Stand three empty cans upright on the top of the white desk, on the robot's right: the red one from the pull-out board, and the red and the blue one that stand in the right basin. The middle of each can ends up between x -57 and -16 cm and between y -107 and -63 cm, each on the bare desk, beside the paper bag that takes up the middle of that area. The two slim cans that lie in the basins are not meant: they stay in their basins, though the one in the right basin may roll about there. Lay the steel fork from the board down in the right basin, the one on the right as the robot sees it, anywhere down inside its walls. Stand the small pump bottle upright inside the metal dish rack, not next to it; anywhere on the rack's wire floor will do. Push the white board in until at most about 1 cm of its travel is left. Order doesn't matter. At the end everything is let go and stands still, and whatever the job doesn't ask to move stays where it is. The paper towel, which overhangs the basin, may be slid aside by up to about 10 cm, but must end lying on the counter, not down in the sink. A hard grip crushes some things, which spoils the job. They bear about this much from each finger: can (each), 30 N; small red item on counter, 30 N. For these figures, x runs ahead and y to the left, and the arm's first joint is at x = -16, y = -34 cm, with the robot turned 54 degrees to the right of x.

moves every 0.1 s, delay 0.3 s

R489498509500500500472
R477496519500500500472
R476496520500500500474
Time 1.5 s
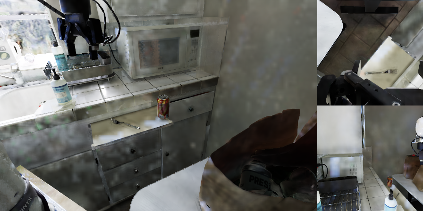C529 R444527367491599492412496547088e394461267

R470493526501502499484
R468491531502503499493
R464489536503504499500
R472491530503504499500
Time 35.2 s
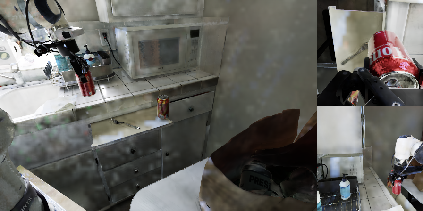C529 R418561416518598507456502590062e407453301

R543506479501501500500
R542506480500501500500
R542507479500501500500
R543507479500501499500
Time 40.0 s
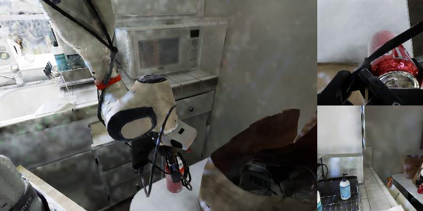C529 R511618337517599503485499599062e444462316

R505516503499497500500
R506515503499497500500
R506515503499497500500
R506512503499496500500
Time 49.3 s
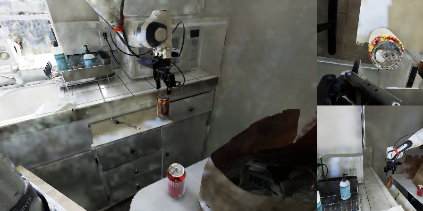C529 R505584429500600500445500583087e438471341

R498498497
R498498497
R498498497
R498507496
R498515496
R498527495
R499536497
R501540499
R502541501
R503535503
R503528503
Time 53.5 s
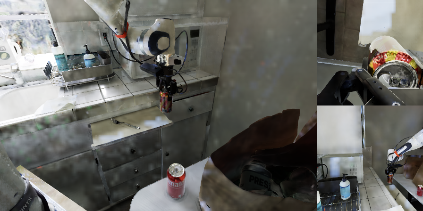C529 R507591427499600501445499584066e440473342

R499499496
R499502497
R499502499
hold
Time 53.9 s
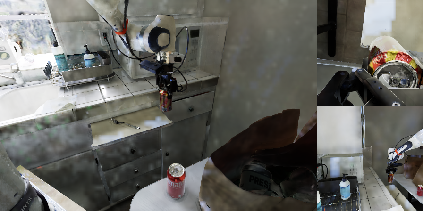C529 R507588425499600500446499584066e439472341

hold
hold
hold
hold
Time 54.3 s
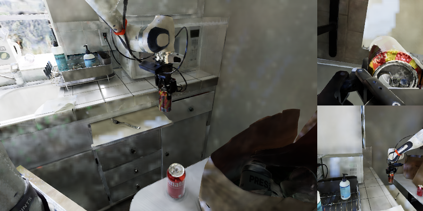C529 R507588424499600499445500583066e439471341

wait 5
R510494493
R520488483
R529485474
R533485466
R532487463
R529493461
R527497461499498502500
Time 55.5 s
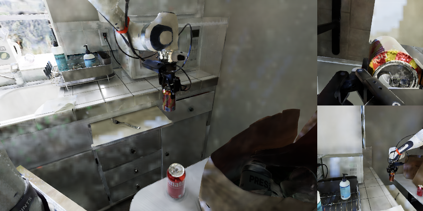C529 R511586422501600500446501584066e439471340

R526500461499497503500
R515501472500497503500
R516504473500497503500
R518506472500498503500
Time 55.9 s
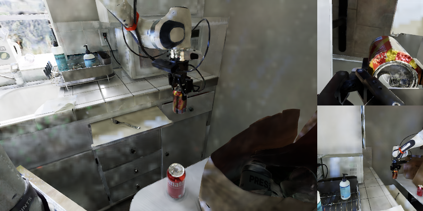C529 R524583410502600500447501585066e442469336

R523508469500498503500
R517507476501498503500
R520510476501498503500
R522514476501498503500
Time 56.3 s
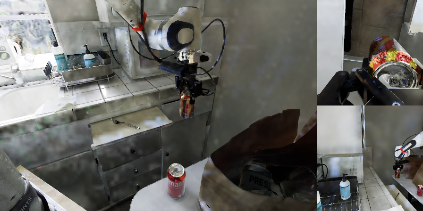C529 R531583401502600499447502585066e444469334

R527517473502498503500
R521516481502498502500
R524519482502498502500
R526521482502498502500
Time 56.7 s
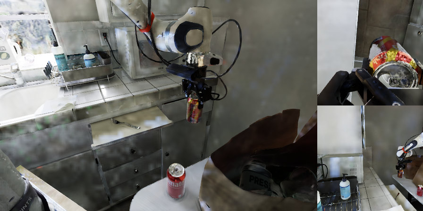C529 R538584392502600498447503584066e446469332

R530524479503498502500
R526520486503499502500
R528522485503499502500
R530525485503498501500
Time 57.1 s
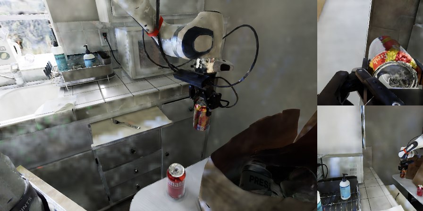C529 R544588384501600498446503584066e449471331

R533529483503498501500
R527525488502498501500
R528528488
R528531488502499501500
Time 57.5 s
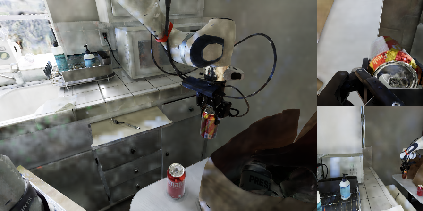C529 R550593376501600498446502584066e454473331

R531535486503499501500
R526529490503499501500
R525534490503498502500
R524538492503498502500
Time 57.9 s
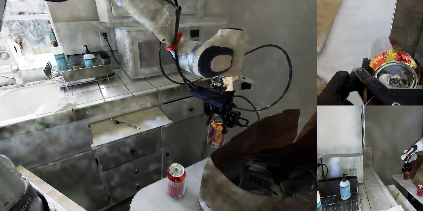C529 R556599370501600497446503584066e458477331

R523539494503498501500
R521541496503499501500
R517539500504499501500
R515535503504498501500
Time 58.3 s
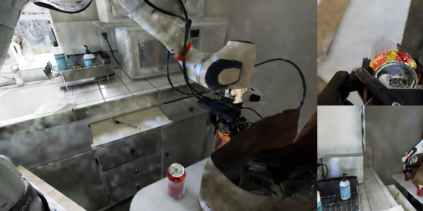C529 R562607364501600497446503584066e464482331

R512527505504498501500
R510523507504499501500
R508521508504499501500
R507520508504499501500
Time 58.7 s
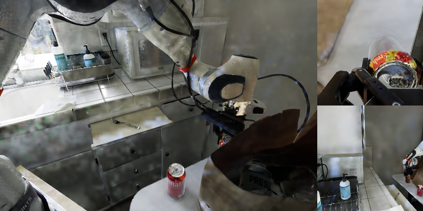C529 R565615361501600496446504584066e468487332

R506520508504499502500
R506519507504499502500
R507519507504499501500
R507519507504499501500
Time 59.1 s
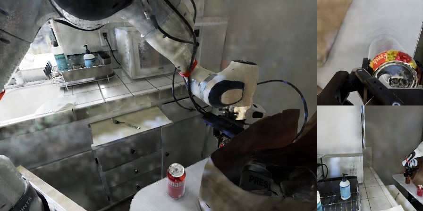C529 R565620361501600496446504584066e469490333

R506517507504499501500
R506515507504499502500
R506512507505499502500
R506510507505499501500
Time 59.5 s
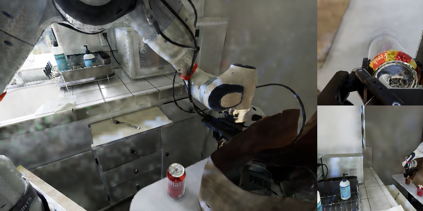C529 R566623361501600496446504584066e470492334

R505509506504499501500
R505509506504499501500
R504509505503499501500
R504507503
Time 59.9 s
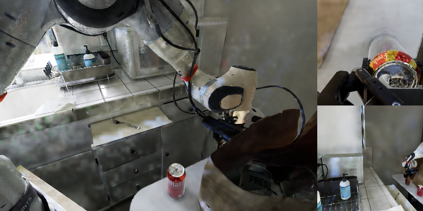C529 R566624361501600497446503584066e471493334

R503504502
R501503501
R498502500
R497502500
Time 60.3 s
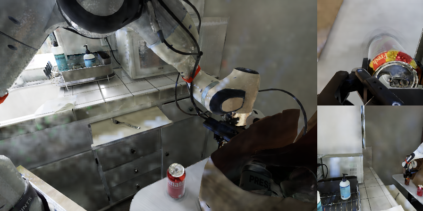C529 R567625363500600500445500584066e472494333

R497502499
R497502499
R497502499
R497502499
R497502499
R497502499
R497502499
R497502499500500501522
R497502499500500501522
R498501499500500501520
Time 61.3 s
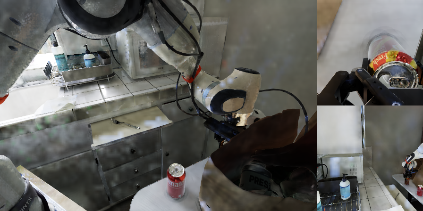C529 R568625363501600500445500584066e473495333

R501496500500500500511
R504490501
R505489501
R504489501
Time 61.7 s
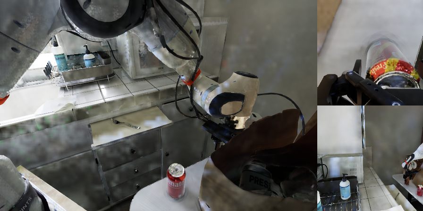C529 R566629362499600499445500584087e473496334

R502491500
R500494499
R499497498
R497500497
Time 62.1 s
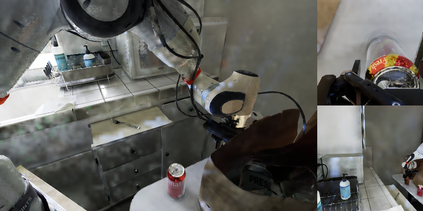C529 R567627363500600500445500583088e473496333

R497501497
R497487498
R497472498
R496461500500502500500
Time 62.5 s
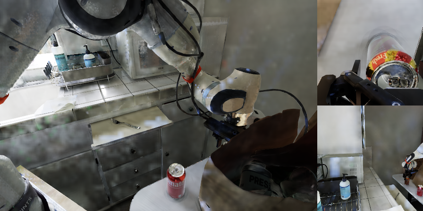C529 R568626363500600500445500584088e473495333

R494455501500503500500
R481450505499507500460
R469447509499511500460
R455449515498514500460
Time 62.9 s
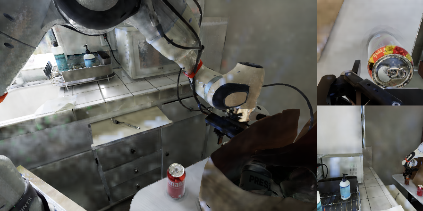C529 R568619363500600501446499584088e471492332

R445452518498515500464
R443461517497514499473
R445469513497513499483
R450476509497512499492
